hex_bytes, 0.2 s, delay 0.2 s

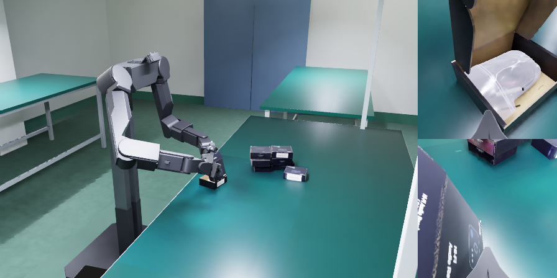R 48 764 1653, 60 47 64, 73 -2 -68, 0. L 29 814 1767, 25 43 -87, -96 1 -28, 0. Camera 851, 0 34 94, 100 0 0

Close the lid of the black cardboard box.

7B677081575779686AFFF7A484E6E77FF810808FF4
